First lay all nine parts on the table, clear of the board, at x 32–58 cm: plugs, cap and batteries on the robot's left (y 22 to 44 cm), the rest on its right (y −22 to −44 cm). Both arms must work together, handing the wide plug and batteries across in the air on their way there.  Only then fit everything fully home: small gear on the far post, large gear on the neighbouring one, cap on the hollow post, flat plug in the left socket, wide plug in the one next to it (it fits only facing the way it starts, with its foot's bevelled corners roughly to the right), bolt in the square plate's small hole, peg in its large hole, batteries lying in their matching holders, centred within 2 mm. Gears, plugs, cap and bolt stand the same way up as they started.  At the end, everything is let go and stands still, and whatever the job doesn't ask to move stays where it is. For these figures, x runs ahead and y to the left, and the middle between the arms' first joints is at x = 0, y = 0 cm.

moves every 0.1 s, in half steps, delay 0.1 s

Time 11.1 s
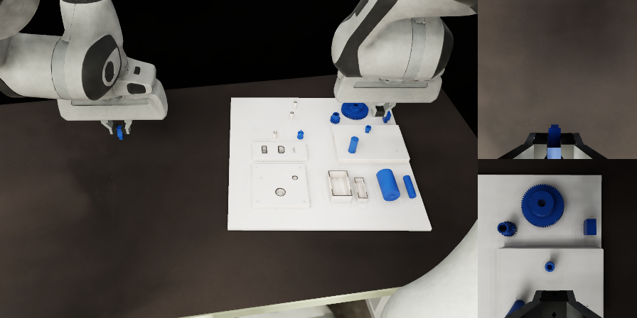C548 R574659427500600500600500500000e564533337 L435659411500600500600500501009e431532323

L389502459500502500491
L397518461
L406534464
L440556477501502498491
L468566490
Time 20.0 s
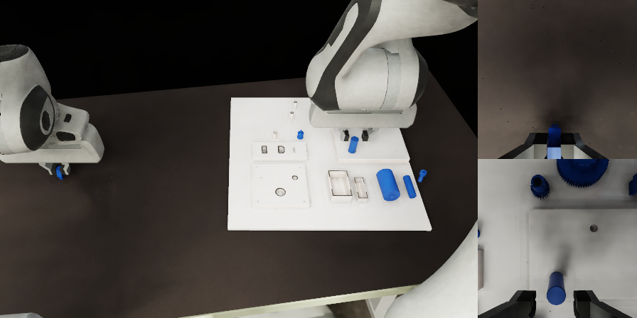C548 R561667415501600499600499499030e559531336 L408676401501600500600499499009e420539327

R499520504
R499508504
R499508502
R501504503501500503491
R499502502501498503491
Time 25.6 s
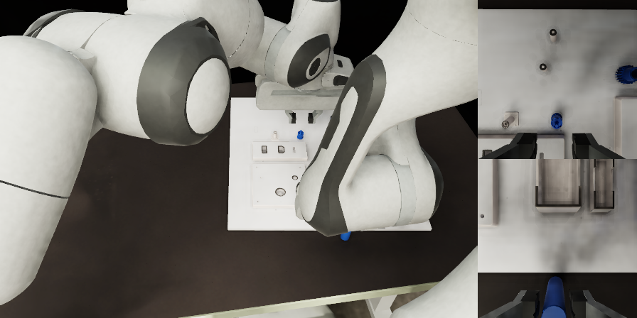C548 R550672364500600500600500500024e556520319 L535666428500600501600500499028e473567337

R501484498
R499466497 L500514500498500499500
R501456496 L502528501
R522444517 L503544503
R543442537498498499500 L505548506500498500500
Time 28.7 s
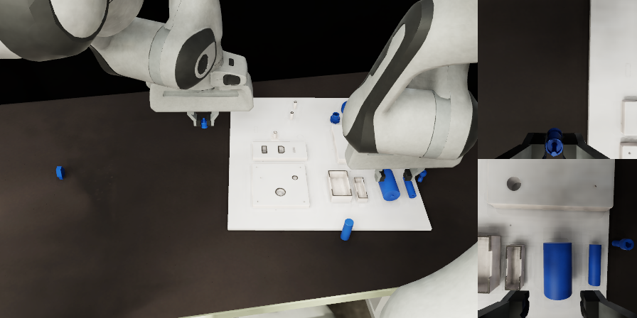C548 R574664387500600500600500503041e564522322 L476659417500600499600500500012e447538328

L375498471
L377500471
R502514501 L377500471
R504526501 L377500471
R504544501 L383510473
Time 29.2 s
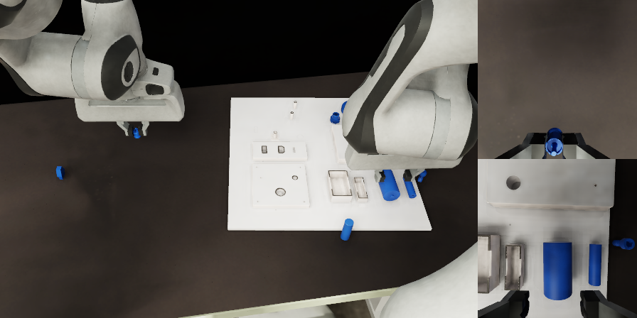C548 R575666387501600499600499503041e564523324 L442659410500600498600500500012e436533324

R503550503502498501500 L386524474
R501540504 L420554481
R501526504 L453572489
R499510504 L492572498
R499506504 L499556502
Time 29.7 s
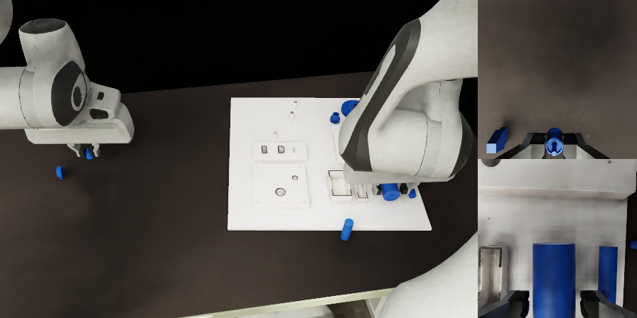C548 R575674387501600500600499504041e565527331 L424670406501600498600499500012e428535326

R499504502 L499530504
L499522502
R499502502499500502481 L502512501
R499502502499500502481 L502506501
R500502500500500500491
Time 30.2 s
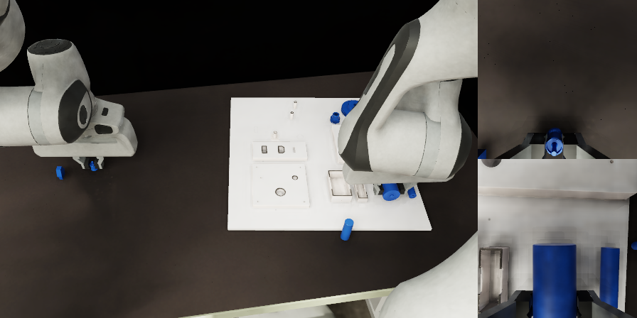C548 R575674387500600500600500504032e566528331 L424678406501600499600499500012e427540331

R500502500500500500491
R500502500500500500491
hold
L500500500500498500514
L500500500500498500509
R500488500 L500500500500500500509
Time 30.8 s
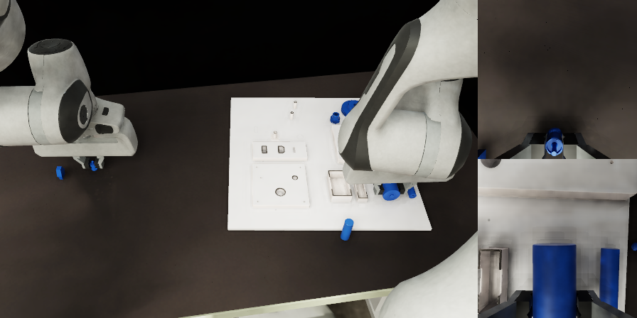C548 R575675387500600500600500504032e565527329 L424678406501600499600499500023e428540331

R500476500
R492440499500492500490 L500492500
R485414500500486500490 L498484499
R438420503500476500490 L499466497
R401444508500468500490 L501452498498498499500
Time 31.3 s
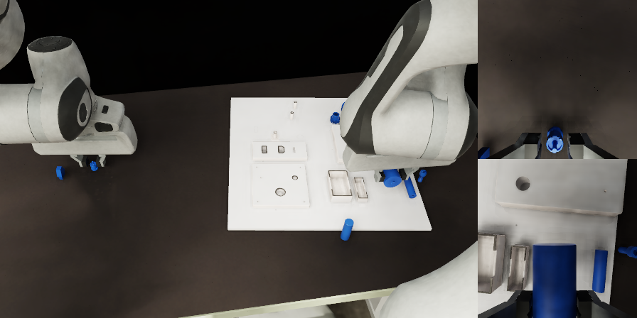C548 R571660388500600500599500514032e563522322 L424675406500600499600500500021e428538329

R371480511500464500490 L503438497488482492500
R374492513500466500490 L505432497479466487500
R383496518500466500490 L512424502476458484500
R377498518500466500490 L522422505476456484500
R375498517501466498490 L545434504474456481527
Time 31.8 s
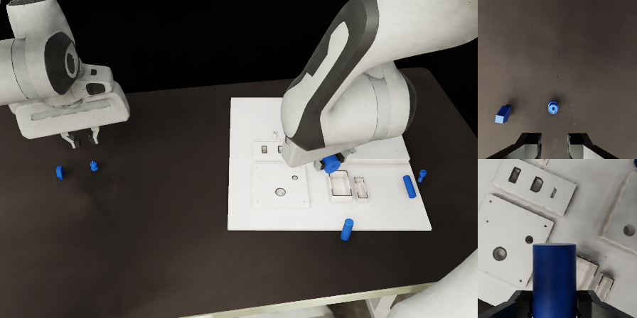C548 R536658391499600500588501547032e555520319 L426657406512598484595493530021e428533323

R378496516501466498490 L556444509474456483527
R379496518499466497490 L570468512474456483516
R378498520498466499490 L577482514474456483500
R378498520500464500490 L581498509474456481500
R379498518500464500490 L580504505476456484500
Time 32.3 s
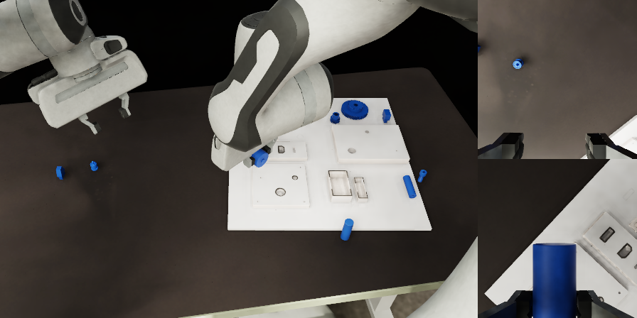C548 R503658395499600500568500573032e545525325 L444649408536589472573492568049e429533324

R388496517501468498490 L573508496478460485500
R393496519501472498490 L566512491480464485500
R417496516500478500490 L548514488485470489500
R435498513500482500490 L535514488488476492500
R463496509500486500490 L523508493494484494500
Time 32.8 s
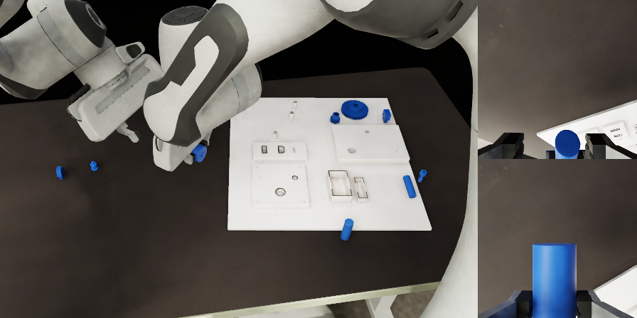C548 R478658398499600500548500588032e537531330 L458652406554579471548499588049e430536327

R475496507501492498490 L516504495495492494500
R491496503 L506502500
R497496503
R504496501
R504498501
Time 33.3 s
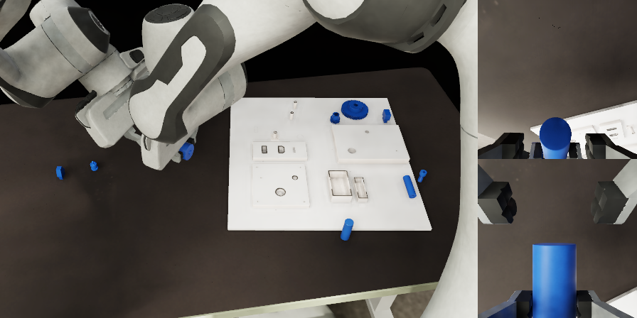C548 R474658399500600500545500589032e535533331 L460653405556577471546500589049e430537328

hold
hold
hold
hold
hold
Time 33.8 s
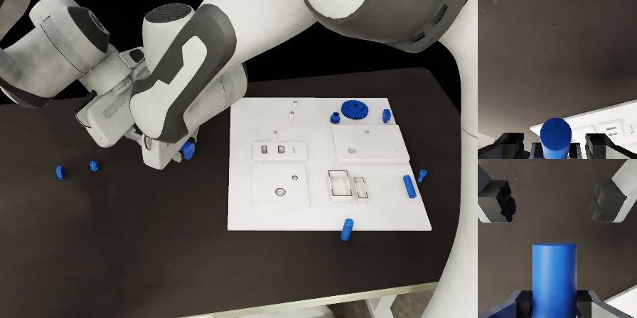C548 R475658399500600500545500589032e536533331 L461653406557577471545500589049e430537328

hold
L510506495
L520512490501500503500
L530520484
L535524482
L526516485
L515512492
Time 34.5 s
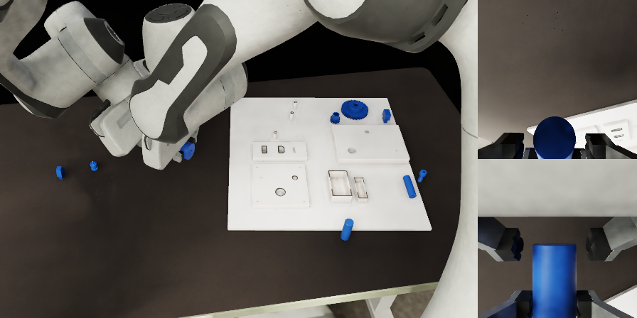C548 R475658399500600500545500589032e536533331 L468657402556578472545500589049e432537328

L505504497
L503504497
L503502499500500500489
L501500498500500500489
L500498500500500500485
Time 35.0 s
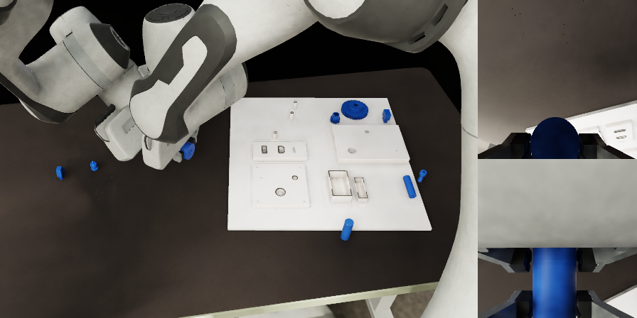C548 R475658399500600500545500589032e536533331 L468658402556578472545500589034e432537328

L500498500499500502488
L500500500499500502490
L500500500499500502491
L498500499500500500491
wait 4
R500500500500500500514 L500500500
R500498500500500500509 L500498500
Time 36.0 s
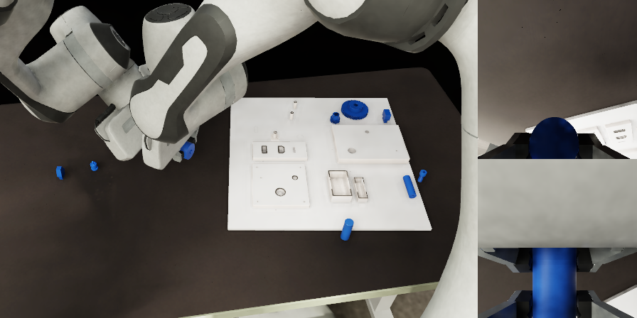C548 R475658399500600500545500589033e536533331 L468658402556578472545500589032e432537328

R500498500500500500507
hold
R500490500 L492500504
R500482500 L485500508
R507468498 L472500502
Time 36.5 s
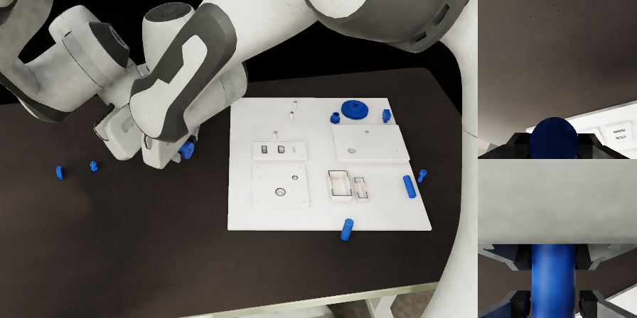C548 R475656399500600501545499589039e537532330 L467657402556578472545500589032e432536328

R514460496499504502500 L467500492
R561478492499516502500 L448502465500506500490
R602498488498528499500 L433498445500508500490
R631514485500532500500 L422498433500508500490
R626510485501532503500 L422498435500508500490
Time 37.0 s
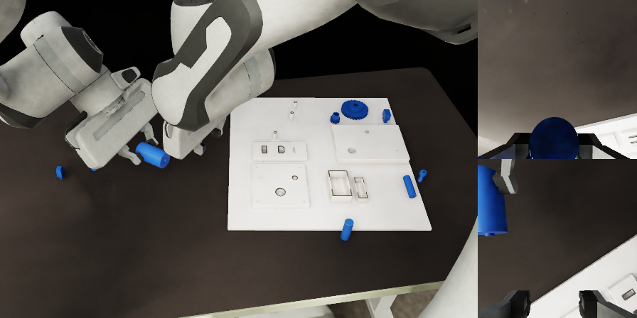C548 R493652398500600500561500580039e543526324 L452658393555578469548500587032e428533324

R623506482501532503490 L426500435500510500490
R625506483500534500490 L426500437500510500490
R626508485500534500500 L424498434500508500490
R626508485502532501507 L422498433500508500490
R626508487502532501500 L424502434500510500490
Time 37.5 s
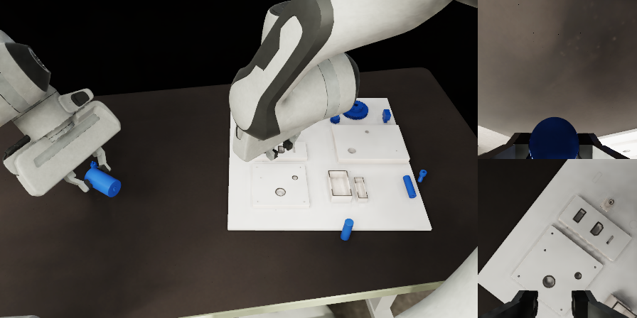C548 R527654394500600500583500556027e553520319 L433658376553577465555500584032e423528317

R626508485502532501500 L426504437500510500490
R624508487500534500500 L429522440500508500490
R626508487500534500500 L433536441500508500490
R626508487500532500500 L454558460500508500490
R625506489502532501500 L476570482500508500490
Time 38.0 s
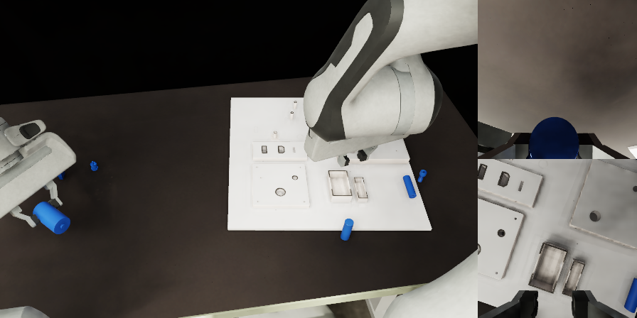C548 R557656391500600500595500530027e560519317 L416663362551577462560500580032e419528315

R615512488502530501500 L494562498
R605520487500528500500 L499550502
R574534492500522500500 L499528504
R553544498500518500500 L499520504
R522538503502510501500 L501512503
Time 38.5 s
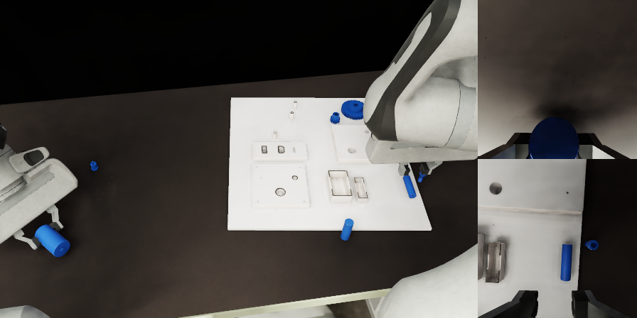C548 R585663387500600500600500503027e567521320 L414676360549577460562501578032e415534322

R509528505500506500500 L501506503
R499510504
R499502504
hold
hold
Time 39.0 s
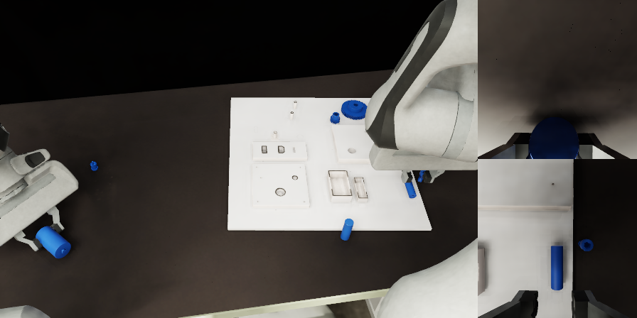C548 R586666388500600500600500501027e568523324 L415676360549577460562500578032e415535322

hold
hold
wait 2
R500514500
R502526501
R503544503
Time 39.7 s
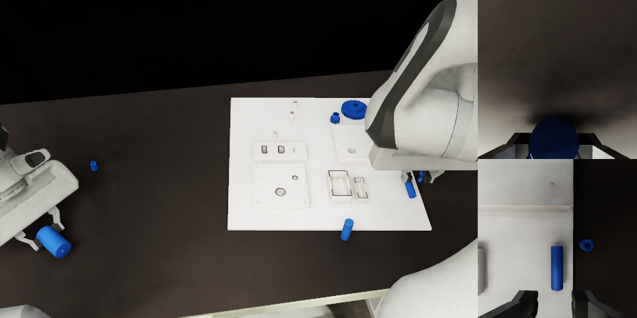C548 R586668388500600499600500500027e569525326 L415676360550577460562500578032e415535322

R503550503
R501538503
R501524503
R501508503
R502506501
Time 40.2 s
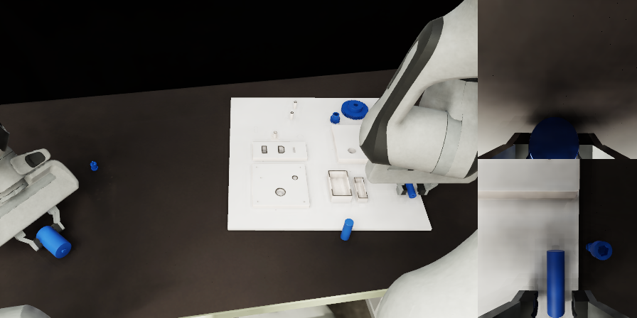C548 R586676388500600499600500500027e570530333 L415676360550577460562500578032e415535322

R500504500502500501492
R499502502502500501492
R500500500502498501475
R500502500500498500485
R500502500500500500487
